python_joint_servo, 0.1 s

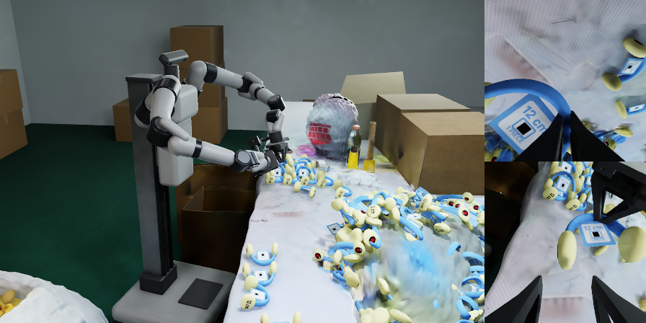R joints -46 57 -59 -100 17 -29 -48, 412 -33 205, -6 86 -51, 83 32 45, 43. L joints -58 49 -58 -111 -49 -46 -67, 435 94 189, 27 0 -96, 15 99 4, 6. Camera 881 -1586 820, -33 88 -34, 94 35 0
right.servo_j([-0.803, 0.993, -1.032, -1.752, 0.297, -0.499, -0.844])
right.gripper.move(0.043)
left.servo_j([-1.020, 0.854, -1.011, -1.931, -0.863, -0.800, -1.178])
left.gripper.move(0.006)

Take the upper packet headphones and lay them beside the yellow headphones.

right.servo_j([-0.801, 0.988, -1.028, -1.751, 0.295, -0.500, -0.837])
right.gripper.move(0.044)
left.gripper.move(0.001)
